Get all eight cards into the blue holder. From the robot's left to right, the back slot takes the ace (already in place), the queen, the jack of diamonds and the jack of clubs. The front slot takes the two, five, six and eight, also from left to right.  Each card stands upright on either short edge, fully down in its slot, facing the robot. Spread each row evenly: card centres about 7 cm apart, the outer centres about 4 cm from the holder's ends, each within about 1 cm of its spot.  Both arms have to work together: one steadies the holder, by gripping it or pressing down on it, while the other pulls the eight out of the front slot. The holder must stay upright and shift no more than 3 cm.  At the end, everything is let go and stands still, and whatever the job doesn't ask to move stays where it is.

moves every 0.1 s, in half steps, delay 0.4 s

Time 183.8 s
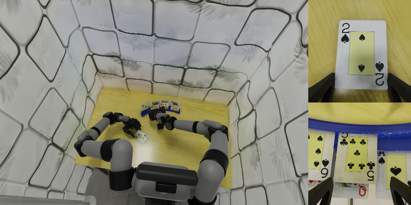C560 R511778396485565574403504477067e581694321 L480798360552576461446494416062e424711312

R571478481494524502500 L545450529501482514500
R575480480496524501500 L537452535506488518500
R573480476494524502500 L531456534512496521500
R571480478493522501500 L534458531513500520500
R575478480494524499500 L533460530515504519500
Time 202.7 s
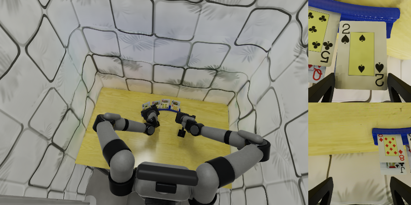C560 R556765378516578560404499527067e605674300 L494778398470563571413512452061e448692331

L491506502501502502500
L491506502
L494508502
L497508502
L500508500
L503506500
L504506502
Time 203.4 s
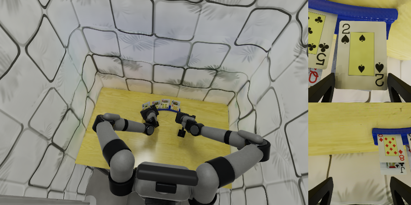C560 R556765378516578560404499527067e605674300 L492779398470563571413512453061e447693331

L503504500
L508500501
L508498501
L508498501
L508498501
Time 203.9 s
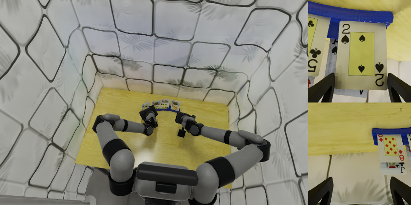C560 R556765378516578560404499527067e605674300 L491781398469563571413511452061e447694331

L508498501
L504500499
hold
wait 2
L500502500
L501504502498498501500
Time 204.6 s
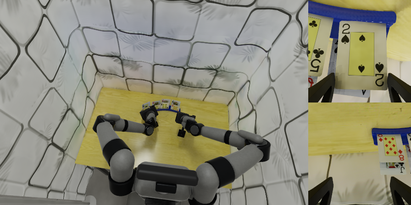C560 R556765378516578560404499527067e605674300 L492781398470563572413512453061e448694331

L504508502497498502500
L506508501496500505500
L504508499495500506500
L503508500495498509500
L503506500496498508500
L503506500495498506500
L497504500
L496502498
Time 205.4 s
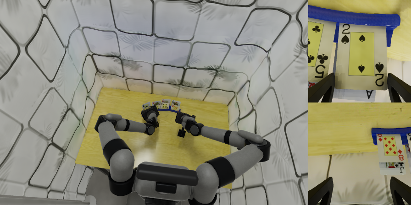C560 R556765378516578560404499527067e605674300 L493783399468563571412507453061e450695332

L494502499
L494502499
L494502499
L496502498
L496502498
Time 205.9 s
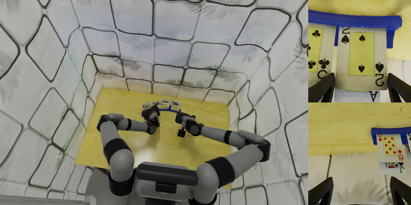C560 R556765378516578560404499527067e605674300 L494783399467564570412505453061e451695332

L496502498
L496502498
L496502498
hold
L496498498503502498500
L495496496505502494500
L496494498507504492500
L497494500508504491500
L504496502505506494500
L508498504503506498500
L509496505503506498500
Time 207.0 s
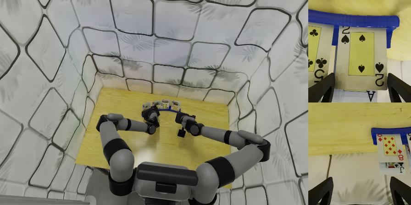C560 R556765378516578560404499527067e605674300 L493783399467564570412507453061e450695332

L512496506503506498500
L515498506502508499500
L515498506502508499500
L511498504503506498500
L510496503
